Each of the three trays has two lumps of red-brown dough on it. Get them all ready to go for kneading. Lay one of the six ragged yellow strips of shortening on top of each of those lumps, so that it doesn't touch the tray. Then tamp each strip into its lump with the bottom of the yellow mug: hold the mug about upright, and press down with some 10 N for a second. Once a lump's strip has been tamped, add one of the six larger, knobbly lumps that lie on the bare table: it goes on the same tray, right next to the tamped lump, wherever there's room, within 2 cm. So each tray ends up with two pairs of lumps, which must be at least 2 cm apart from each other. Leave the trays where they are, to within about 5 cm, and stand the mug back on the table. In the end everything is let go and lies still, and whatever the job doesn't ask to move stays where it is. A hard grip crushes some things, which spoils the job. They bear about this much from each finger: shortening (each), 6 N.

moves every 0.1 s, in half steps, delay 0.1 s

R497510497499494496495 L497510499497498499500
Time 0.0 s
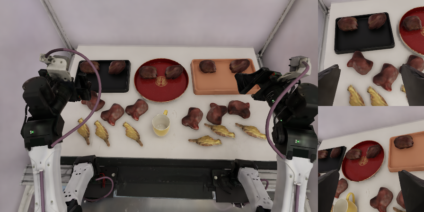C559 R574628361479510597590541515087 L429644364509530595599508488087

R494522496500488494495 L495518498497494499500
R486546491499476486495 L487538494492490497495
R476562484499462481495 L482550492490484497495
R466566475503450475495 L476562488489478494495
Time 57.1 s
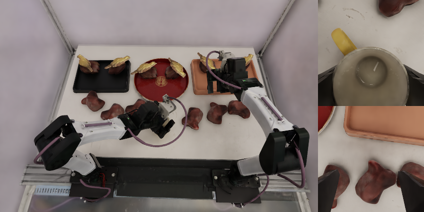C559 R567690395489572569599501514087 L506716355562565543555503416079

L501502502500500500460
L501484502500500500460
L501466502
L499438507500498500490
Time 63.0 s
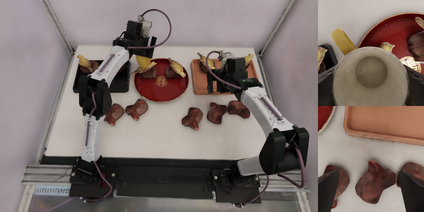C559 R567690395489572569599501514087 L482691443527567569592503461079

L503490497
L501490497
L499492498
L499492498
L499494498
L499496498
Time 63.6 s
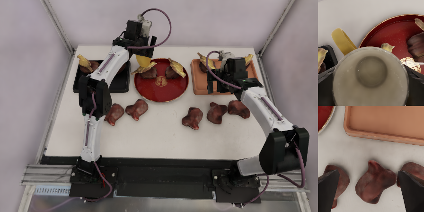C559 R567690395489572569599501514087 L482690444528566570592503461079

hold
L499504498
L501506497
L499506498
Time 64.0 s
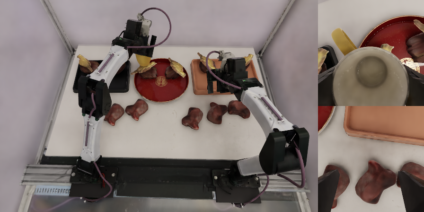C559 R567690395489572569599501514087 L482689444528565571592503461079

L499506498
L499506498
L502506499
L499506498
L499522498
L501540497
L504554499500500500490
L504558500
L499562492496500501490
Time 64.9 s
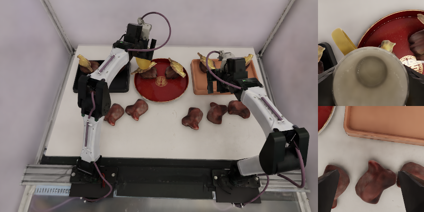C559 R567690395489572569599501514087 L482695443527566570592503461079

L494568481487500505490
L491584473480500508490
L487610462468500513490
L484634448459500516490
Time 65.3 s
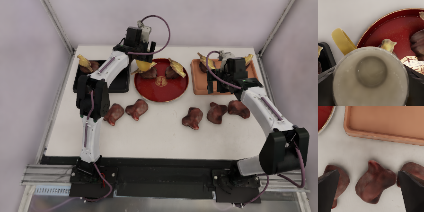C559 R567690395489572569599501514087 L482697442528565571592503461079

L481648441453500517490
L481644441453500517490
L481644441454500519490
L481644441454500519490
L481642441455500516490
L481642441455500516490
L481642441454500519490
